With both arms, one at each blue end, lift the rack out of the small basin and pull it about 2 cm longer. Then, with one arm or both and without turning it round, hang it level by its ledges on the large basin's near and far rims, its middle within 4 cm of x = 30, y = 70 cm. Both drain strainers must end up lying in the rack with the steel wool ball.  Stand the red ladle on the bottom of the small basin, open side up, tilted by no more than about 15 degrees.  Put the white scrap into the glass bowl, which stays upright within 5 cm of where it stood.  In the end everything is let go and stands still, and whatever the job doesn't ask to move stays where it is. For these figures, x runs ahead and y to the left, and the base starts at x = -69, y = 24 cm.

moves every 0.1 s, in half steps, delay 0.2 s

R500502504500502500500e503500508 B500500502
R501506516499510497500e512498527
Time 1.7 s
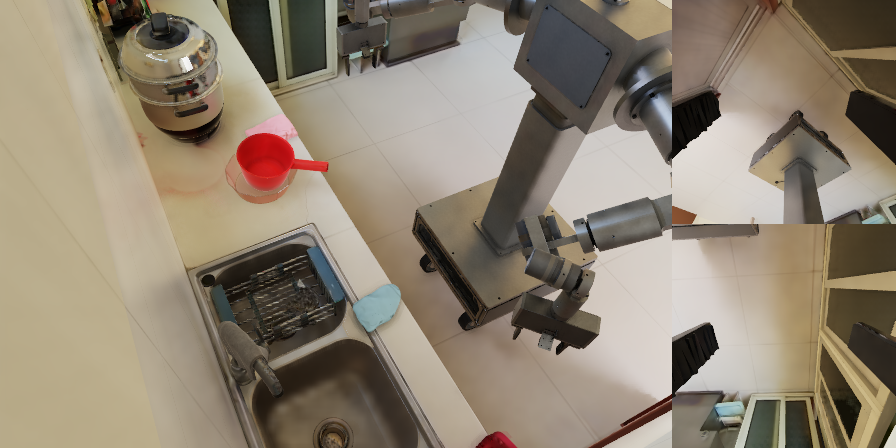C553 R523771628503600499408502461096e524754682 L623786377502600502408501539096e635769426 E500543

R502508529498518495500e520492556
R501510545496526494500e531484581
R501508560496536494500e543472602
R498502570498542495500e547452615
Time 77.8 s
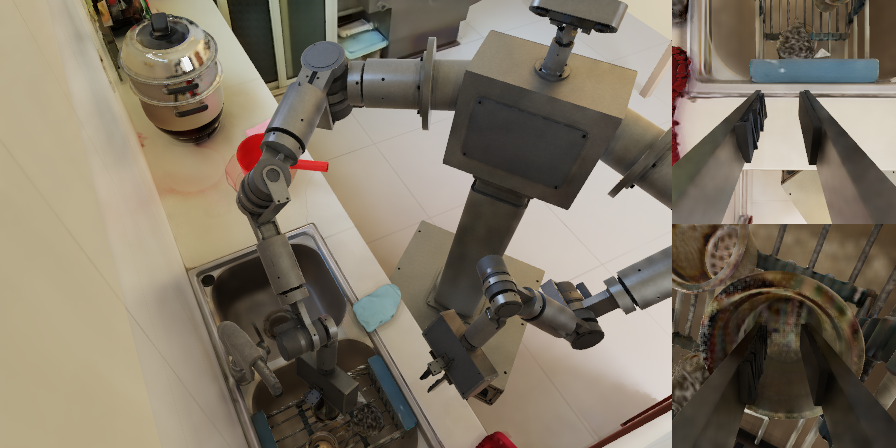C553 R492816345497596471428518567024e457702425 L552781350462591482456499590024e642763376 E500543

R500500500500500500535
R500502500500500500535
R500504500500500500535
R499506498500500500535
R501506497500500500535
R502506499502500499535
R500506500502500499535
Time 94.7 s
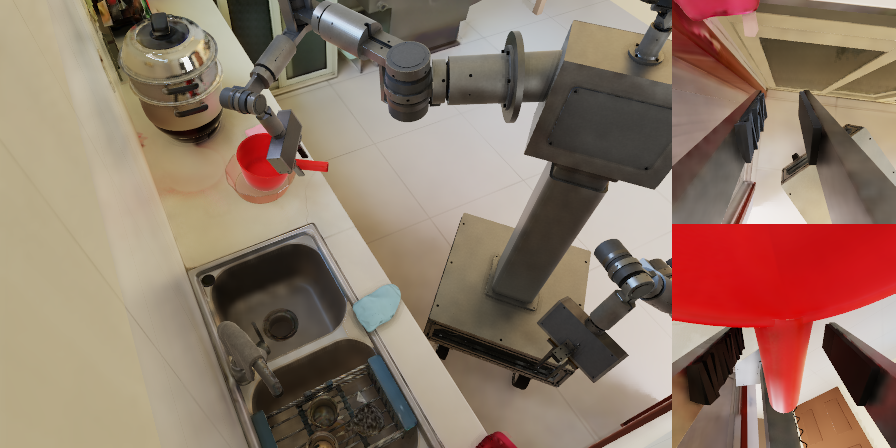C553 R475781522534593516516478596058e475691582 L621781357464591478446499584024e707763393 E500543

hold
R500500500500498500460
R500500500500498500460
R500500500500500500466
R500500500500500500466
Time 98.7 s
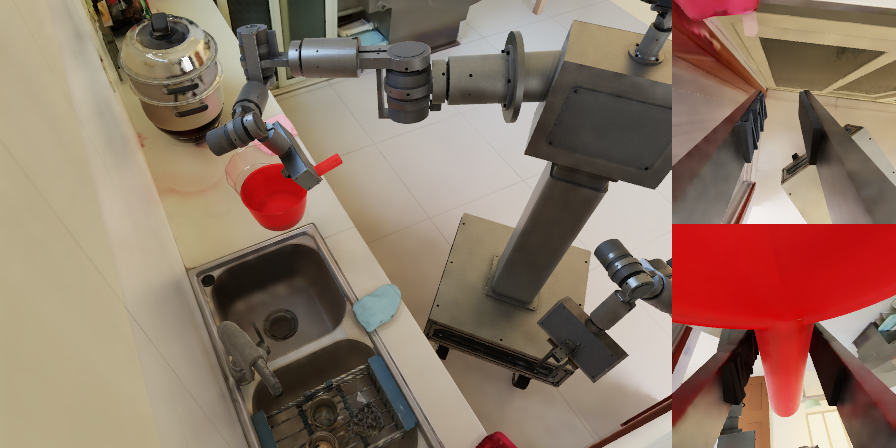C553 R487747474539586534447491584035e449699525 L621781357464591478446499584024e707763393 E500543

R498564421498470496490e501460402
R483564427497472503490e506456404
R466562434498474510490e511452411
R450552441496474512490e516450418
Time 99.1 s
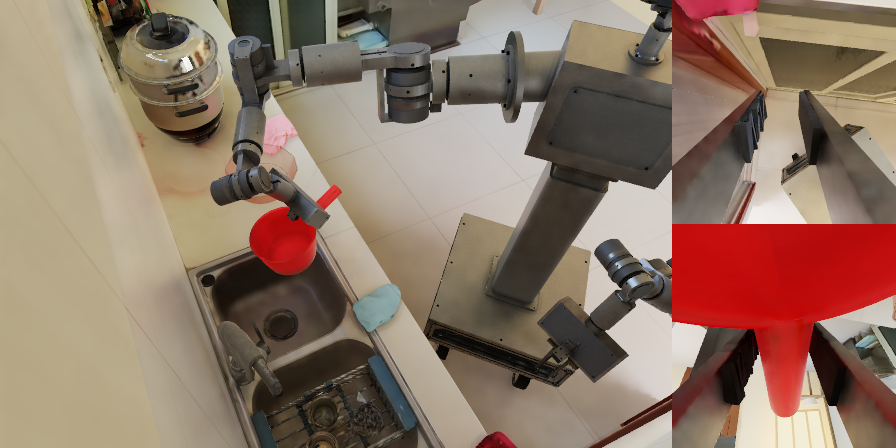C553 R487762456533585540429494570035e449692505 L621781357464591478446499584024e707763393 E500543

R440542449496476517490e518450430
R439530456497478519490e520454440
R441518462498482516490e519462451
R452508472498486512490e516470465
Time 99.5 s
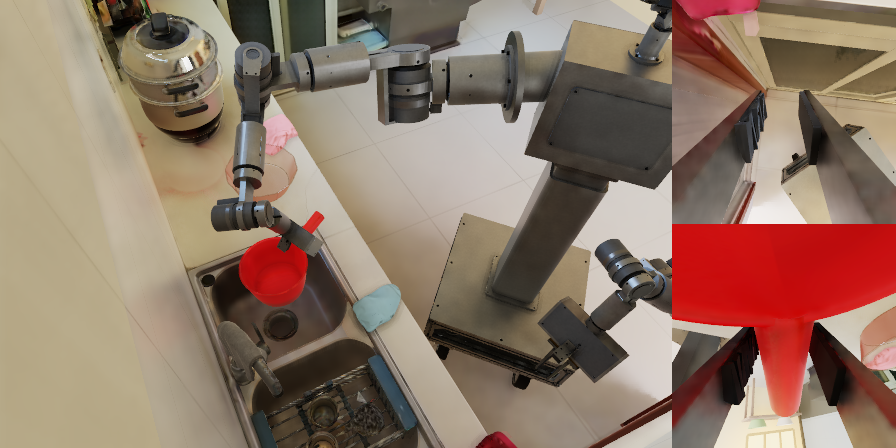C553 R474772444515590542418488556035e453682489 L621781357464591478446499584024e707763393 E500543

R472502485499492507490e508482484
R490500496e502494495
hold
hold
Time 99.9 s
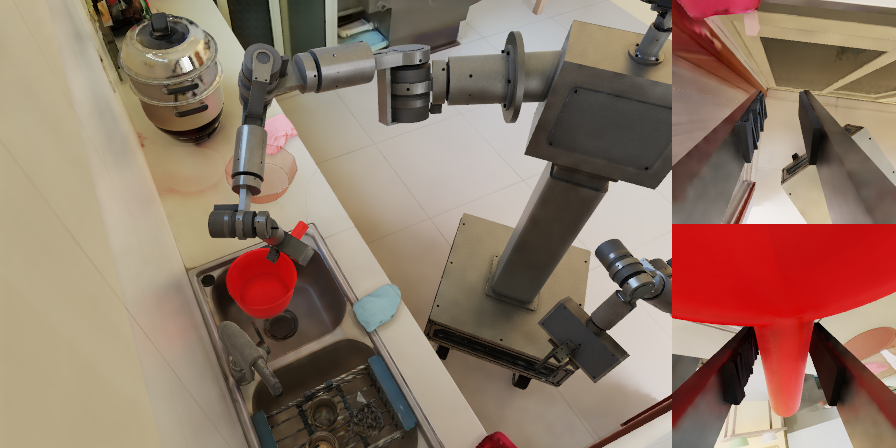C553 R468773440507591541416483551035e455678483 L621781357464591478446499584024e707763393 E500543

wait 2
R501514497e501506493
R501552487e505520476
R501596480501500497490e510540457
R501632482e515560446
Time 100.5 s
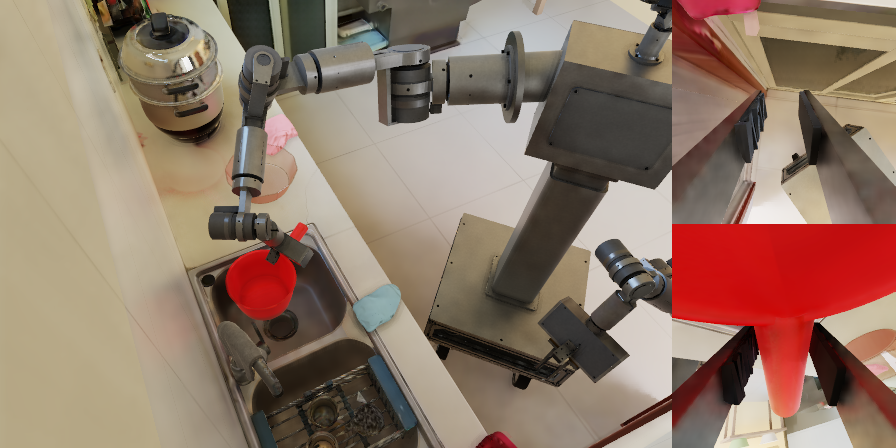C553 R467778438507591541416483551035e456681480 L621781357464591478446499584024e707763393 E500543

R501656491e518574443
R500662504e521580450
R498648516e519578462
R498620522501500502490e515566474
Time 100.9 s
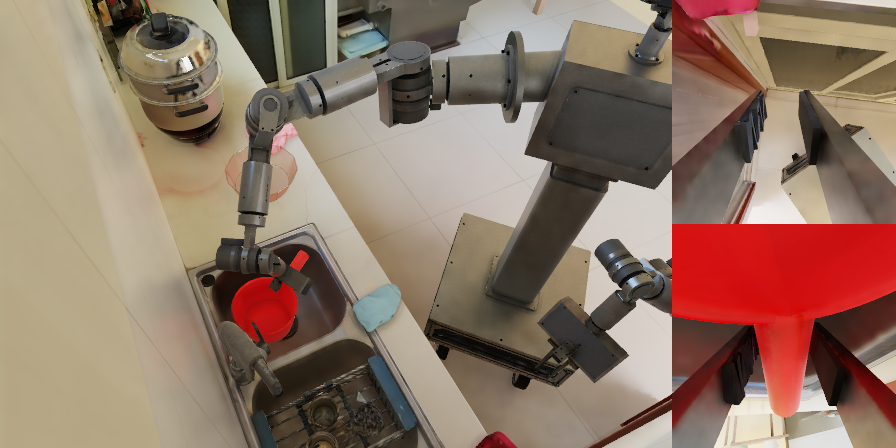C553 R467811435508591541416484551035e459694470 L621781357464591478446499584024e707763393 E500543

R501572517e510540487
R501524508e504516494
hold
hold
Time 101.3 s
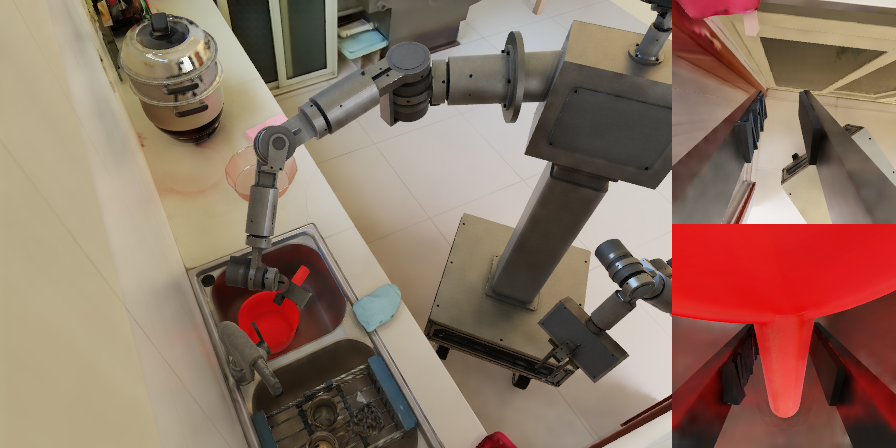C553 R467828439507591541416483551035e462704465 L621781357464591478446499584024e707763393 E500543

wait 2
R500502500
R500506500
R502506499
R502504499
R500504500
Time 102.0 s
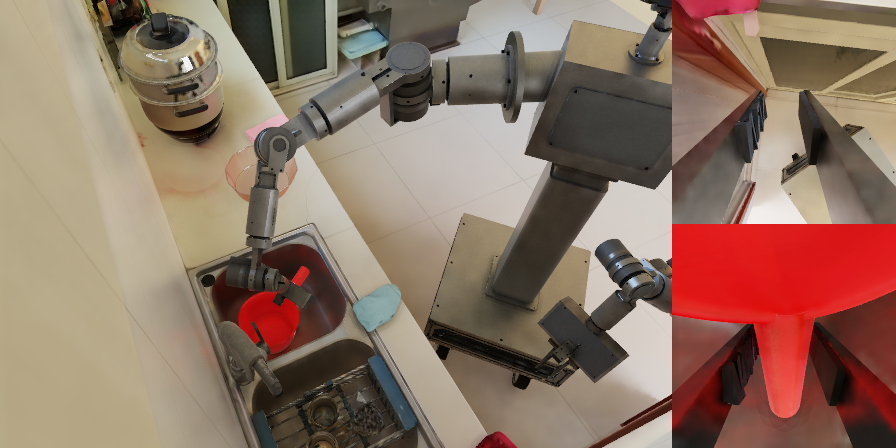C553 R467829438507591541416483551035e462704465 L621781357464591478446499584024e707763393 E500543

R500506500
hold
R500502500
R500504500
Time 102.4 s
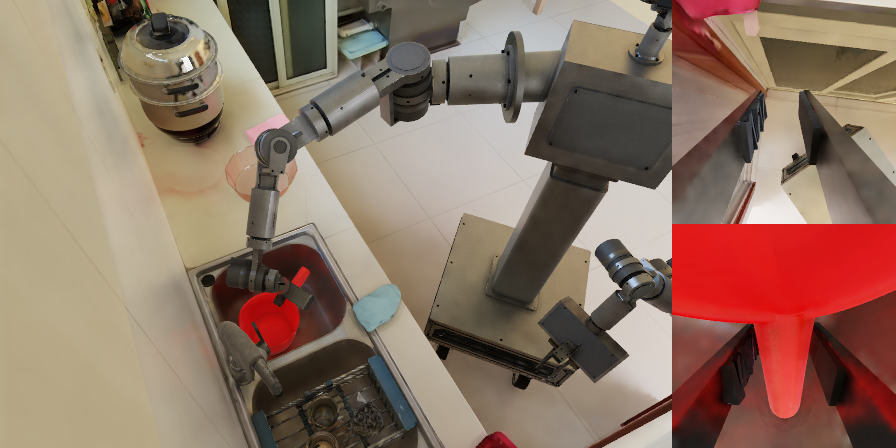C553 R467830438507591541416483551035e462705465 L621781357464591478446499584024e707763393 E500543

R502506499
R502506499
R500504500
R500504500
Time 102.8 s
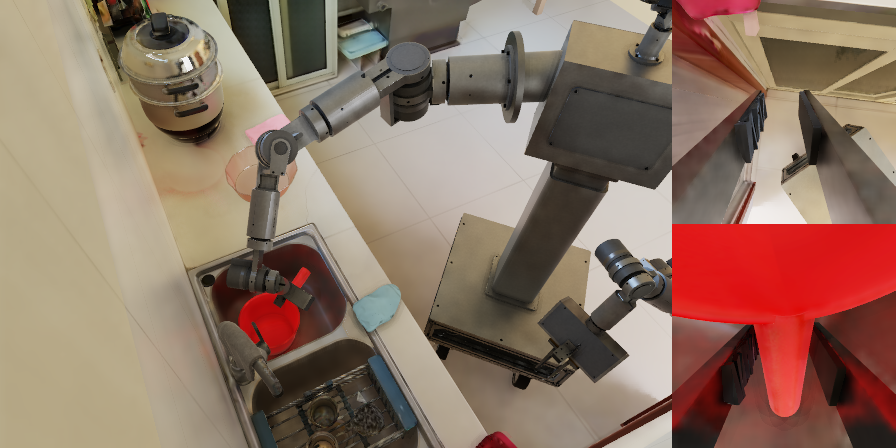C553 R467831438507591541416483551035e462706464 L621781357464591478446499584024e707763393 E500543

R500504500502498499490
hold
hold
hold
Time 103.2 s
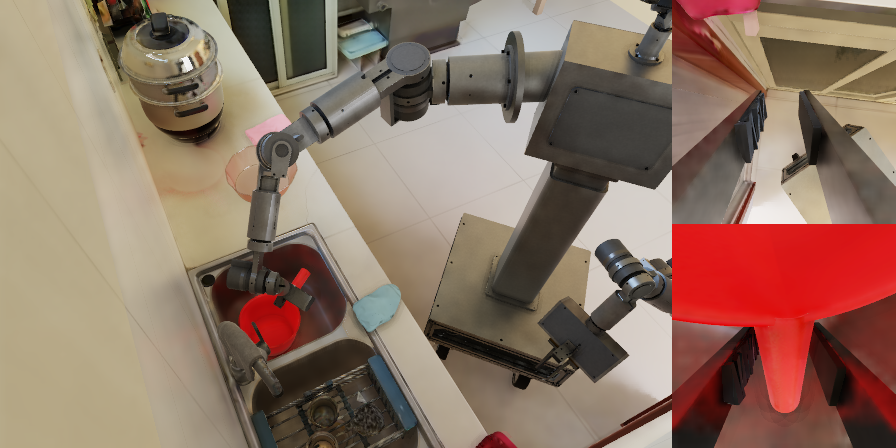C553 R467831438507590542415483550035e463706464 L621781357464591478446499584024e707763393 E500543

hold
R500502500500500500514
R500502500500500500514
R500500500500500500506
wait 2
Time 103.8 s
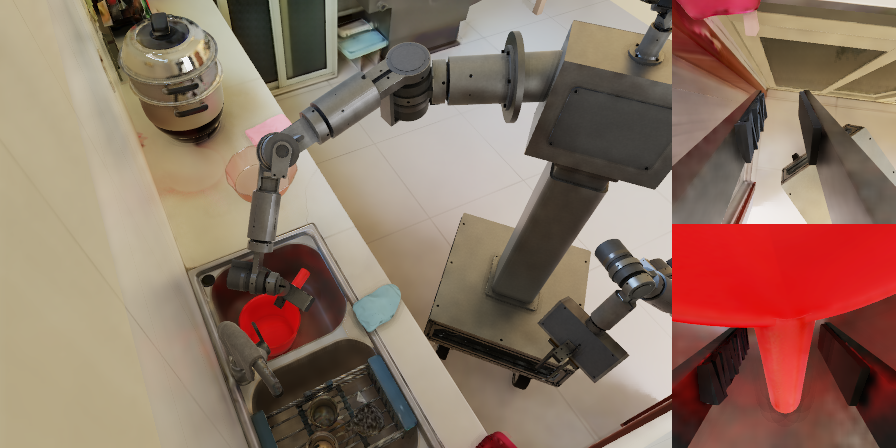C553 R467831438507590542415483550050e463706464 L621781357464591478446499584024e707763393 E500543

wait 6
R502482495498498501500e494488507
R504434483495492498500e481458523
R505384474489486494500e471432545
R502356473485482495500e466422564
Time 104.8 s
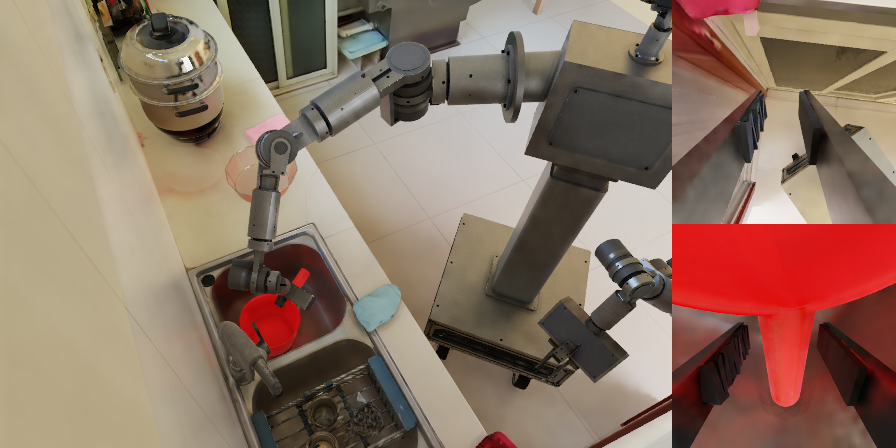C553 R468825437507591541414485548050e461702467 L621781357464591478446499584024e707763393 E500543

R499354477482480499500e469430571
R498378484483482501500e475446566
R497424493490490502500e486470545
R498472496e494490518
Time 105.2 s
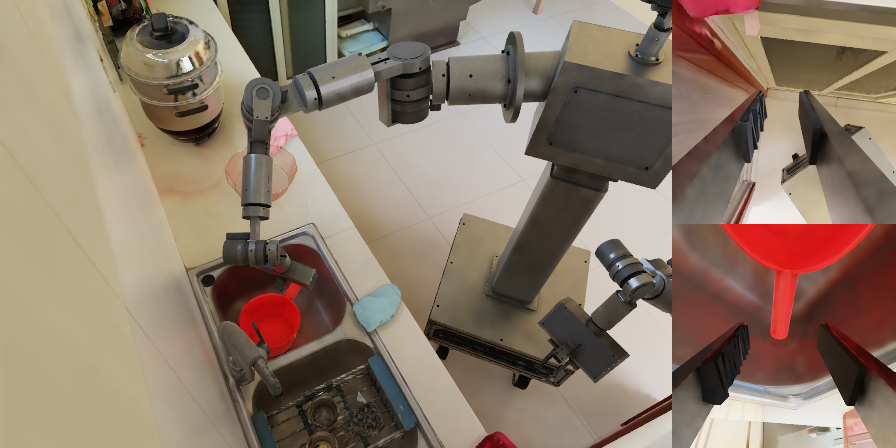C553 R468795433503595531407491536050e455689478 L621781357464591478446499584024e707763393 E500543

R500496500
hold
hold
hold
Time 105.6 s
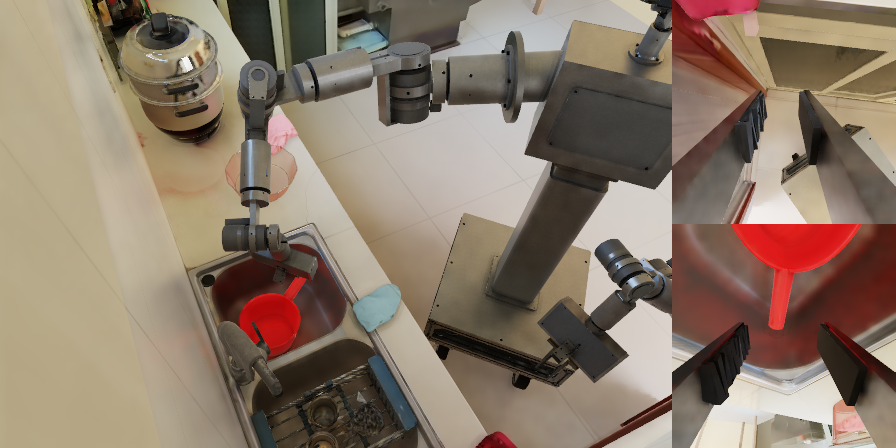C553 R468791433502595530407491535050e456685479 L621781357464591478446499584024e707763393 E500543

R516490465495488498500e510492476
R559468391487460495500e537474422
R594452346484444494500e561460386
R584458380487456495500e555468410
R538482452495480498500e524486464
R506498493
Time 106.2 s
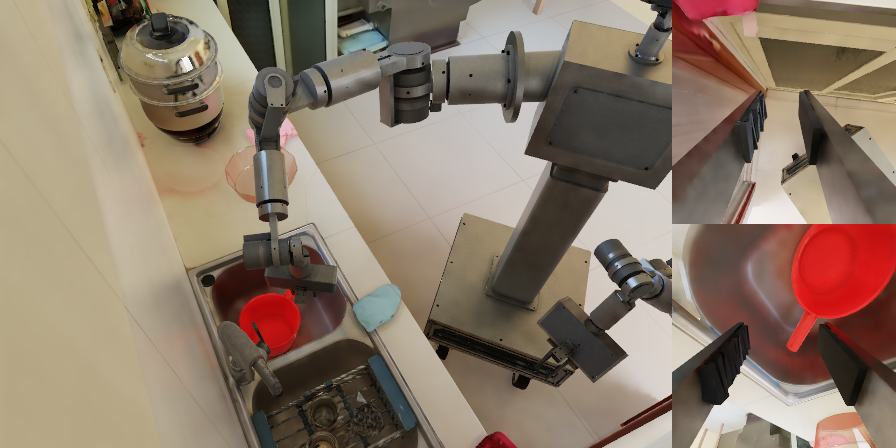C553 R484783407498598520400498503050e462681467 L621781357464591478446499584024e707763393 E500543

hold
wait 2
R504502488498496501500e505500491
R516508455497486497500e521504468
R533516417493474494500e543508437
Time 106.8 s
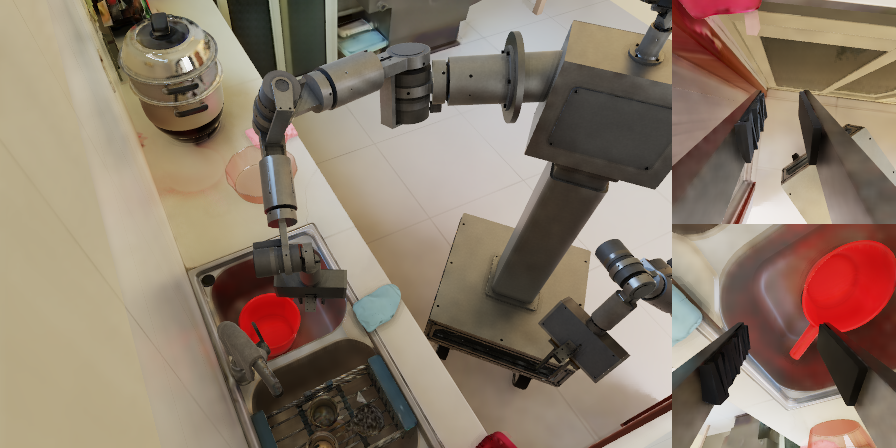C553 R485783405498598519400497500050e467680460 L621781357464591478446499584024e707763393 E500543

R549526389490462496500e562514418
R566532373487456495500e577524409
R582534369486454493500e586530410
R589536376487454495500e591534417
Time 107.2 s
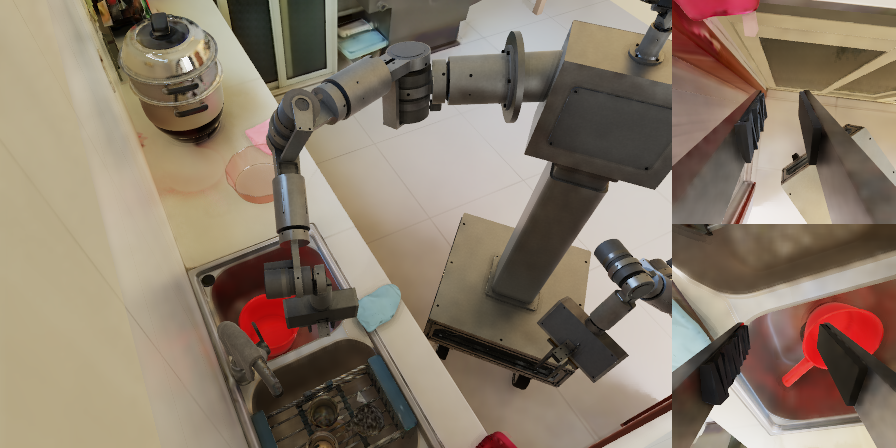C553 R494788382498599510404501473050e478683447 L621781357464591478446499584024e707763392 E500543

R591534395487460495500e585534432
R576526423490468496500e567528453
R547516457493480499500e541518474
R518506486497494499500e514508492
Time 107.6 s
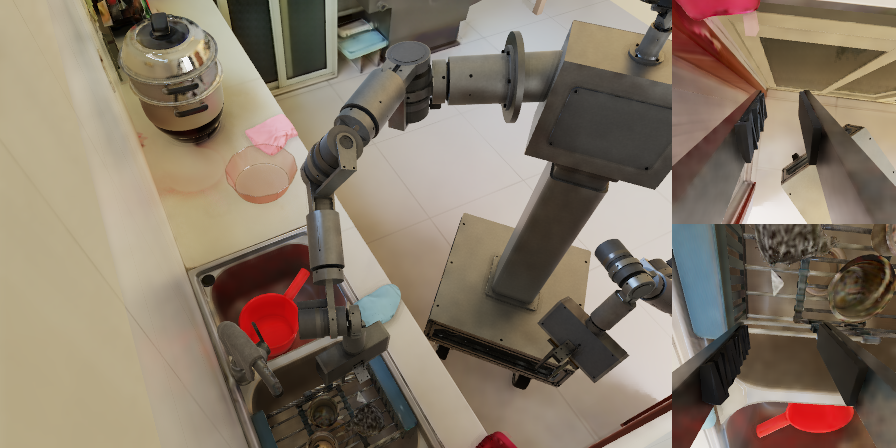C553 R513795358501600500417500444050e494689432 L621781357464591478446499584024e707763393 E500543

hold
hold
hold
hold
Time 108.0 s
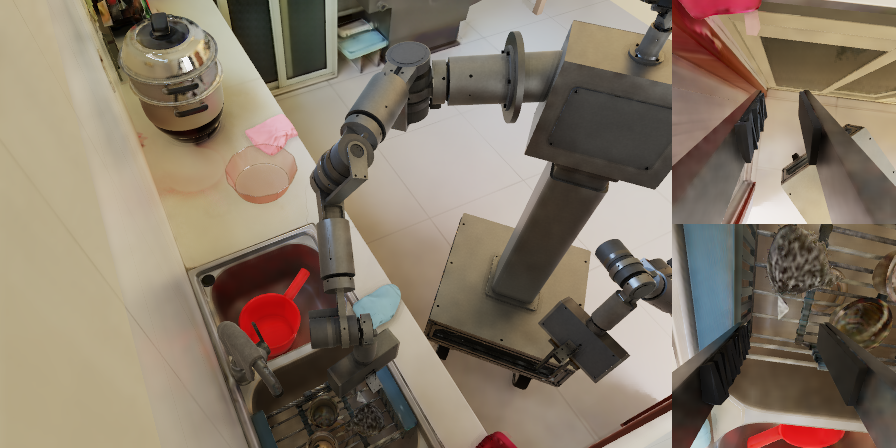C553 R515795356501600499419500442050e498694429 L621781357464591478446499584024e707763393 E500543

R501540497e510526494
R500614496e524576486
R500626504e527584487
R501560508e513540495
R502512504
hold
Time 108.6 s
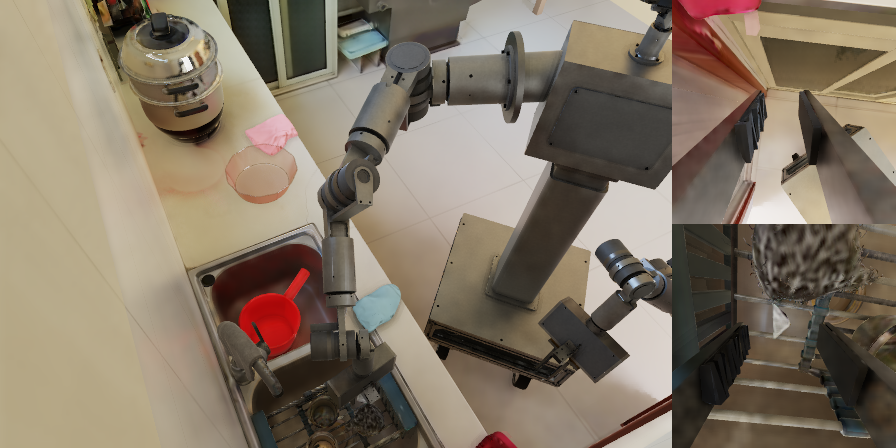C553 R515815355501600499418500442049e501703428 L621781357464591478446499584024e707763393 E500543

hold
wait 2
R500506500500498500479
R500512500500498500479
R500510500500500500494
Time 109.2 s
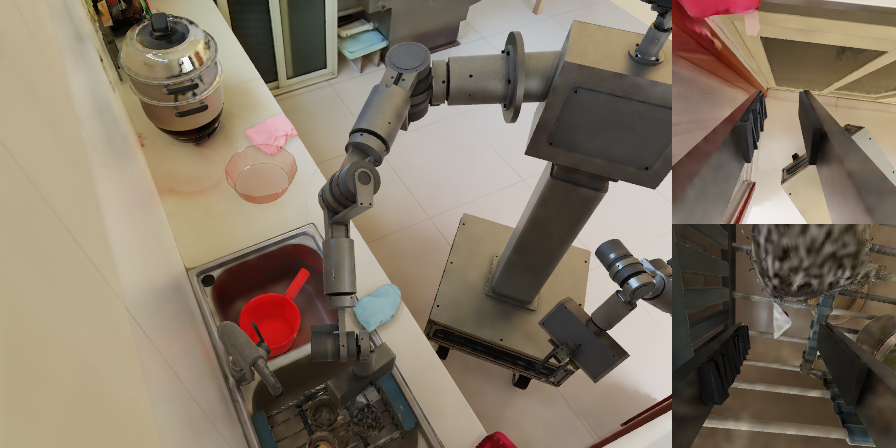C553 R515815356501600499419500442034e502704428 L621781357464591478446499584024e707763393 E500543

R500508500
R500510500
R500510500
R502510499
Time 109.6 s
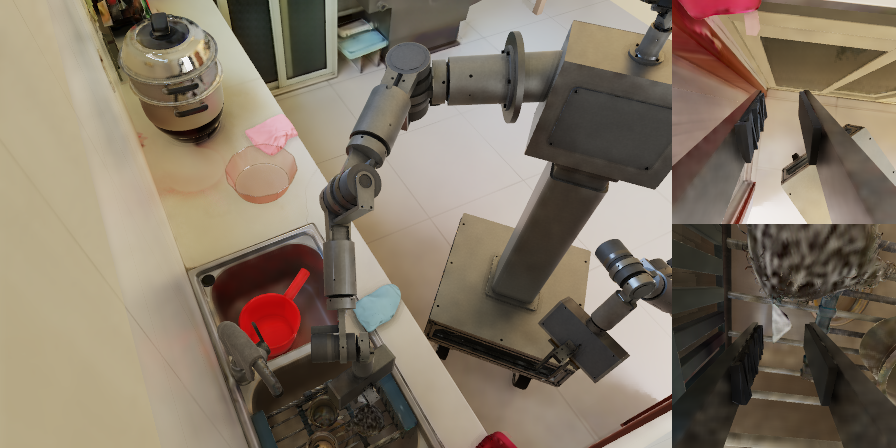C553 R515818355501600499419500442030e502705427 L621781357464591478446499584024e707763393 E500543

R502510499
R500508500
R500506500
R500506500
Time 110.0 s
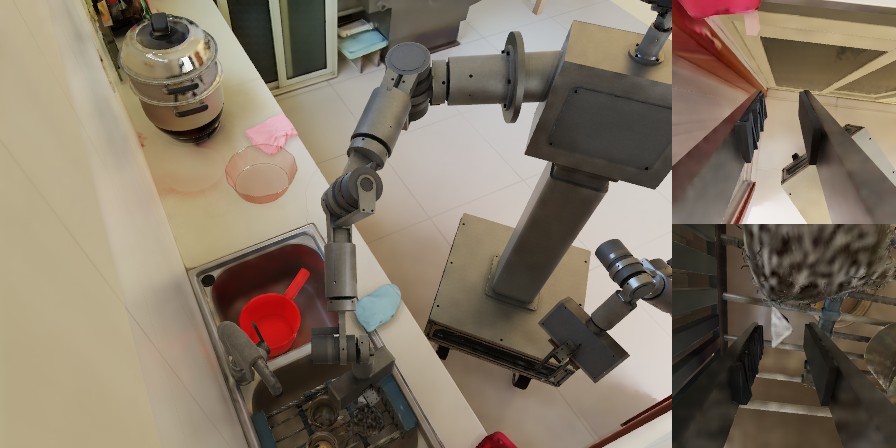C553 R515820355501600499419500442030e503707427 L621781357464591478446499584024e707763393 E500543

R500506500
R502506499501502502500
R502506499
R500506500
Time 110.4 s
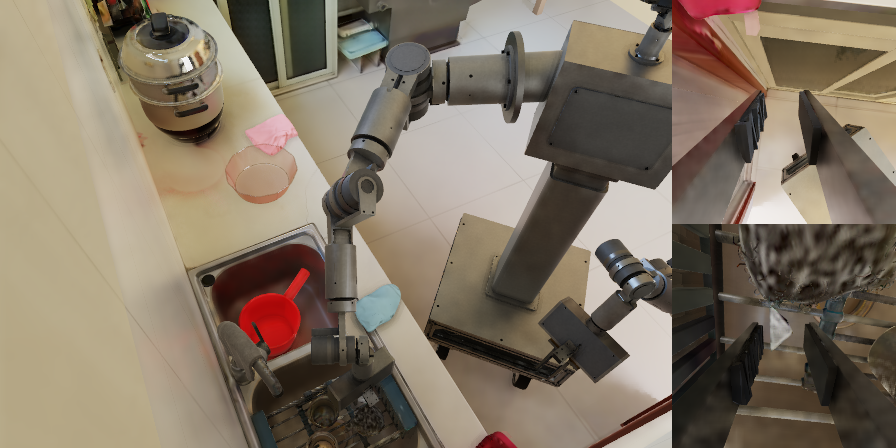C553 R515821355501600499418500442030e504708427 L621781357464591478446499584024e707763393 E500543

R498504501
R500502500
R500504500
R501506502
